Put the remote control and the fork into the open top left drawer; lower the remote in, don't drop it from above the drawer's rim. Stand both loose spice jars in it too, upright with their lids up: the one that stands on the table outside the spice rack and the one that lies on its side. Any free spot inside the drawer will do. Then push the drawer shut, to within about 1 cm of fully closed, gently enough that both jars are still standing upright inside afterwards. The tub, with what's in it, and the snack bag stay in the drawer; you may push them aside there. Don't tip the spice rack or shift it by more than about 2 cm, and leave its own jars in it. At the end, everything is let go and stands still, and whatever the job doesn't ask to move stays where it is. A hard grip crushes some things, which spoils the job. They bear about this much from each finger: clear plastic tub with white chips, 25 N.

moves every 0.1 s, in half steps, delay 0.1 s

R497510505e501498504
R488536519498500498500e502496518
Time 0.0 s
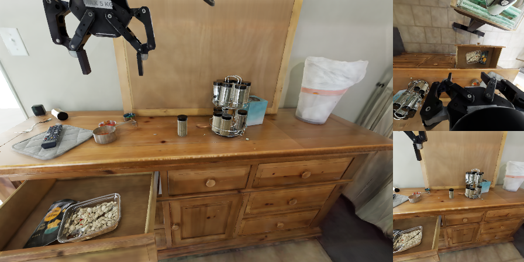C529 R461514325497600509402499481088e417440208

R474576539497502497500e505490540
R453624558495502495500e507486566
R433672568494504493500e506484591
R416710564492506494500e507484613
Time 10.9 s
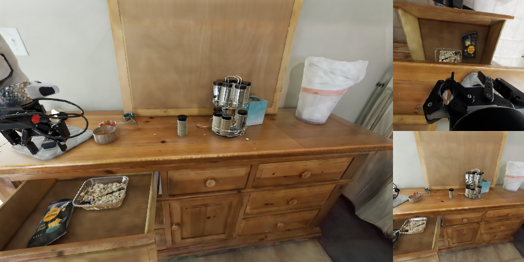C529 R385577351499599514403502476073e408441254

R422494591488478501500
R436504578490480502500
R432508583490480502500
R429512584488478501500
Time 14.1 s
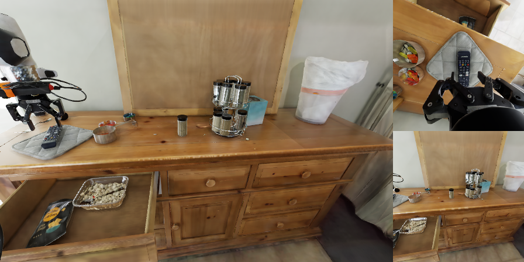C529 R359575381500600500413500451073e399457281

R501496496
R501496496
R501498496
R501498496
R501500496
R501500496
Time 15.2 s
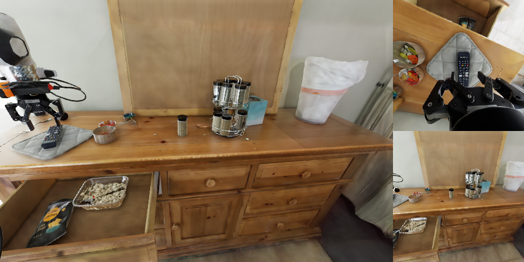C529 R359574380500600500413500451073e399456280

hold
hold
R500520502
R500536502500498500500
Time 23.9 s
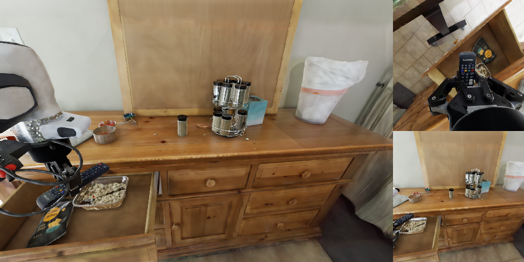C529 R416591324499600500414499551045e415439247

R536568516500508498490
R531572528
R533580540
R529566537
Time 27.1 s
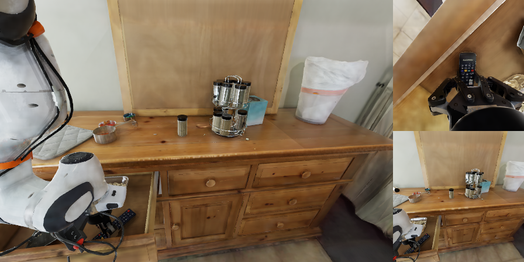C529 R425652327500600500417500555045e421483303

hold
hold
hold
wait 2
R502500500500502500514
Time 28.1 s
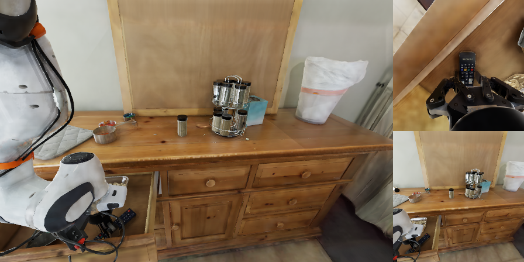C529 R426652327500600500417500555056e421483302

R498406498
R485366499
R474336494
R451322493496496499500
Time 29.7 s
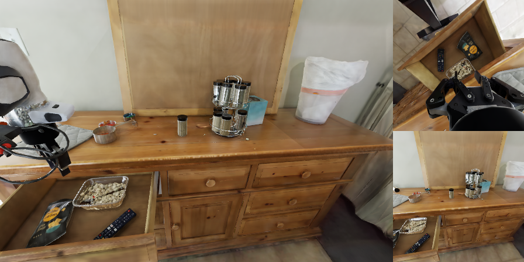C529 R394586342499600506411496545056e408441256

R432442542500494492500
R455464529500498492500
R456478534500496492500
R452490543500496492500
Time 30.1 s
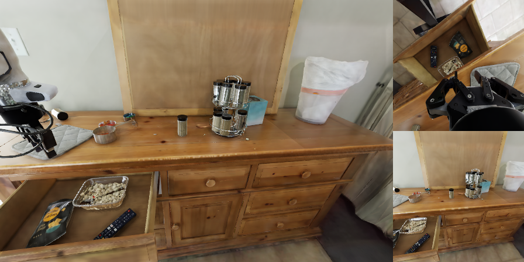C529 R383577348498600508408495540056e407441253

R443494556500494492500
R455500545498496490500
R452506550500496490500
R449508555500494490500
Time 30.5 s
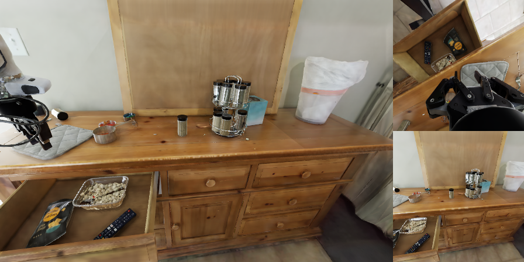C529 R375575355498599510406494535056e404442257

R441510565502494489500
R454508551500496492500
R453510554500496492500
R450508558500494490500
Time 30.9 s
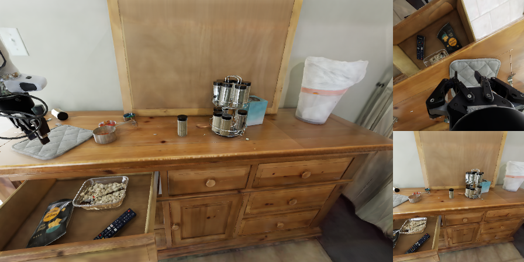C529 R367576363498599512405494530056e400445263

R443506566502492489500
R454506551502494489500
R451508554502494489500
R450508558502494489500
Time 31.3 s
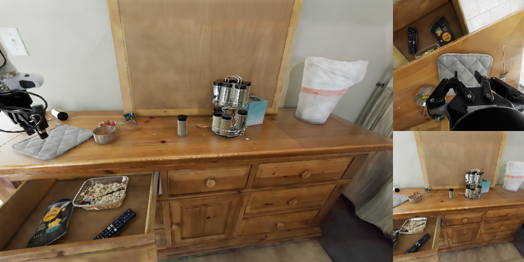C529 R358576371498599514403494525056e397449269

R441506566502492489500
R455504553502494491500
R451506556502492491500
R450506560502492489500
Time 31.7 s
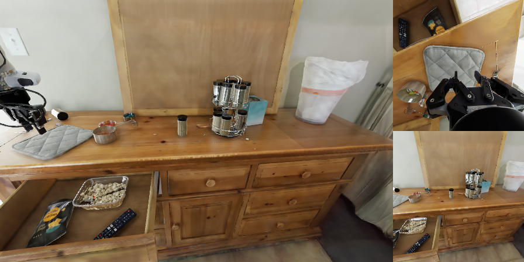C529 R350577379498599516402494521056e393454275

R442504568504488489500
R453504556502490489500
R450506558502490489500
R448506561504488489500
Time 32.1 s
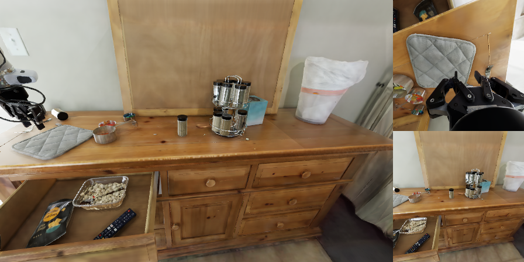C529 R342576387497598518402494516056e389459280

R440504571504488489500
R453504556504490489500
R450504558504490489500
R447504563504488489500
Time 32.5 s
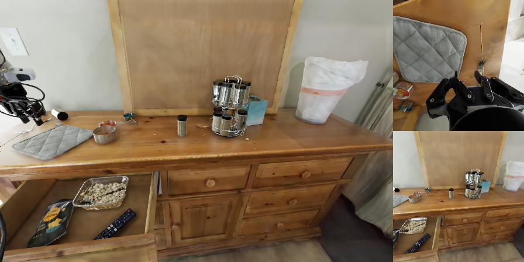C529 R334576395497598520401495511056e385466285

R442502568504488489500
R452504558504490489500
R457504555504490489500
R461506548504492489500
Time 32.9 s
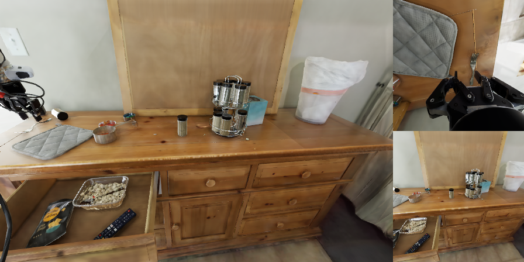C529 R326576403496598521400495506056e382473290

R466504542504492489500
R469502538504494489500
R474502532504494489500
R479502527504496489500
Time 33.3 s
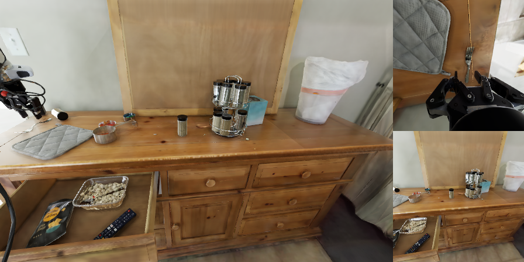C529 R321576408496597522400495502056e379480293

R482502522504496489500
R486502518504496489500
R486502518502496489500
R485502516502496489500
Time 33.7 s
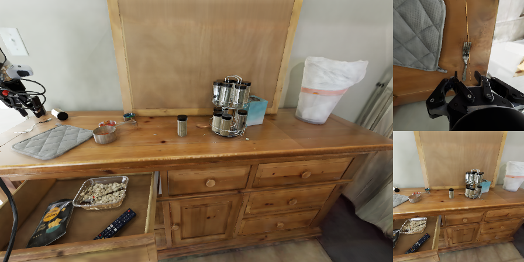C529 R318576412496597523400495501056e378485295

R490500512502498489500
R494502508502498489500
R497502503502498489500
R500502500502500489500
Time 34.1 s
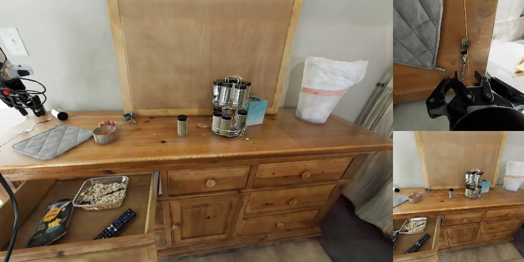C529 R316576413495597523400495500056e377488296

R500502498502500489500
R502500498502500489500
R500500498502500491500
R500500498501502494500
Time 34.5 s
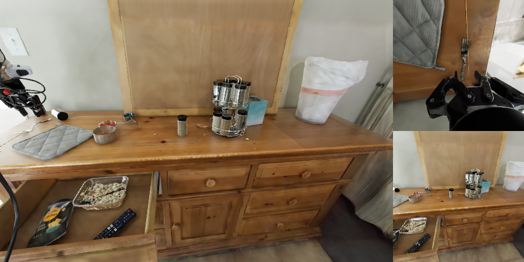C529 R316576413498597523400498498056e376489296

hold
R505500503
R505500503
hold
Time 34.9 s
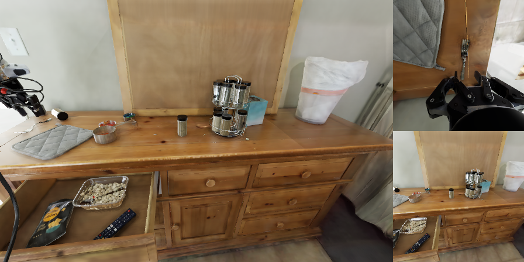C529 R316576413500597524400500498056e376489296

hold
hold
hold
hold
R500518498500500500489
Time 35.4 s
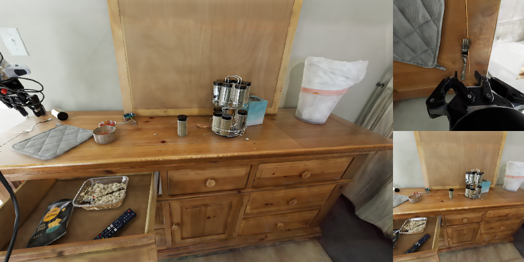C529 R317576413500597524400500499056e376490296

R500532498500502500489
R500544500500502500491
R498544502
R497538505
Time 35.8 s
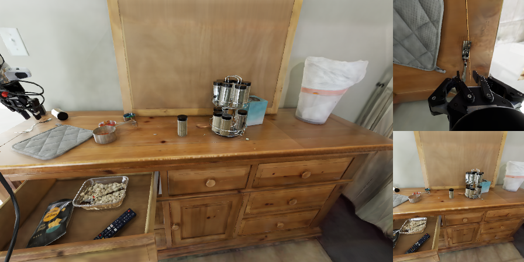C529 R317580412501597522400501500044e375491296

R496528509
R496522509
R496518509
R496518509
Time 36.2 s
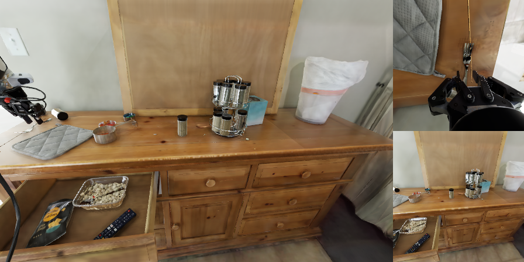C529 R317585412502598522400501500044e375493297

R496520509
R496514509
R496510509
R496504509
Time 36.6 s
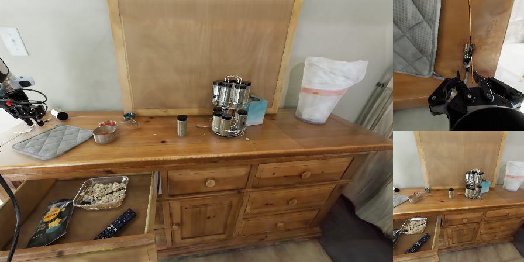C529 R317588412501598522400501500044e375494297

R496500509
R495500507
R497500505
hold
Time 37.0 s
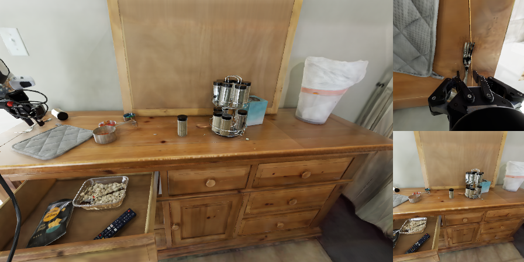C529 R316588413501597523400501500044e375495297

hold
hold
hold
R500500500500502500460
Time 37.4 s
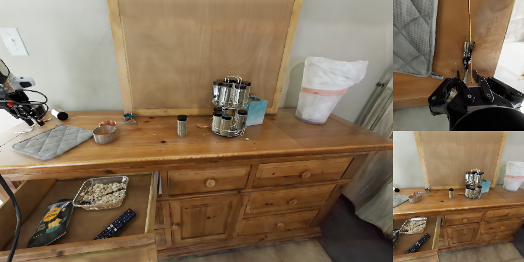C529 R316588413500597524400500500044e374495297

R500500500500502500460
R502500500500502500460
R502500500500500500468
R502498500500500500477
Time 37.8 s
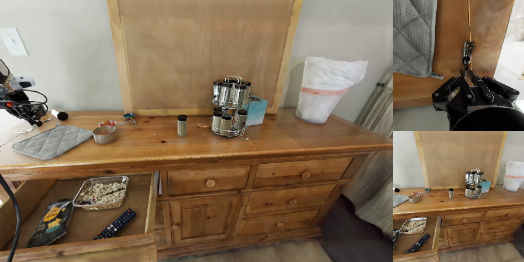C529 R316588413501597524400500501019e374495297

R500498500500500500486
R500450500500500500492
R500402500500500500493
R501406496500500500493
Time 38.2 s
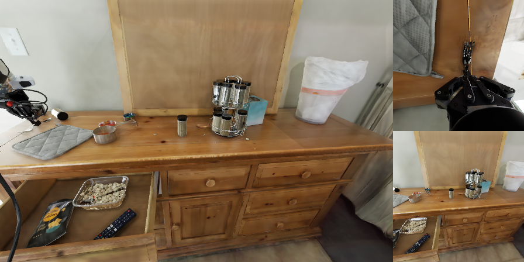C529 R316586414500597525400500501008e374494297

R506428488
R508460482
R510486479493498497493
R510498479493498497493
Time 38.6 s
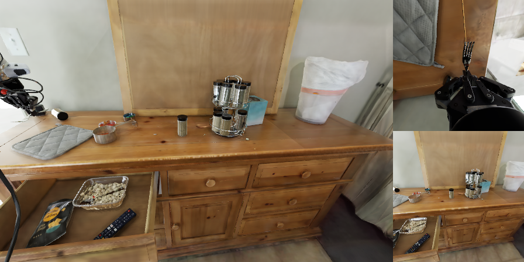C529 R315576416499596527400499501008e375491296

R510498479493498497493
R508496482493498497493
R507494484
R504492489
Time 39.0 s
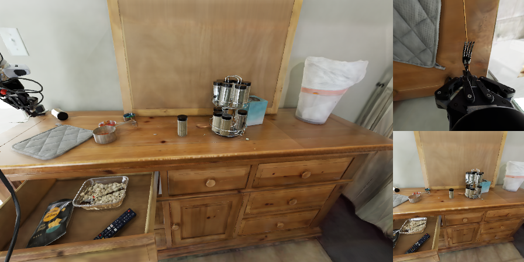C529 R316577414501597525400500502008e375491296

R500494492
R499496496
hold
hold
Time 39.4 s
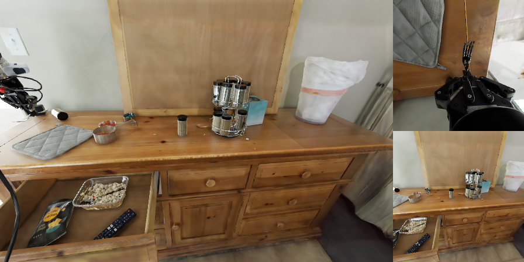C529 R317575413501597524400501501008e375489296

R496504501
R496502501
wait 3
R518502480500506502493
R540500458498512502493
R558498438498518502493
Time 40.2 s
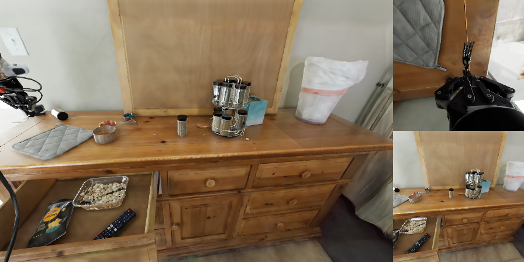C529 R317576412501597523400501501008e376488295

R553494445500518502493
R560490437500520502493
R564490430501522504493
R571492423501524504493
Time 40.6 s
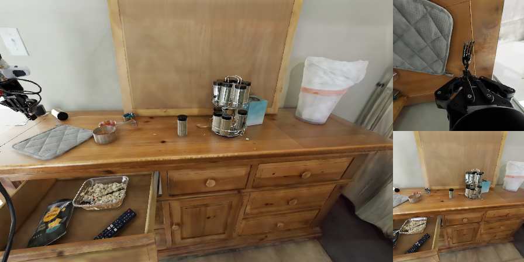C529 R324576405502598521400501506008e379478291

R557492436503520503493
R559492434502522502493
R560490431502522502493
R567492425502524502493
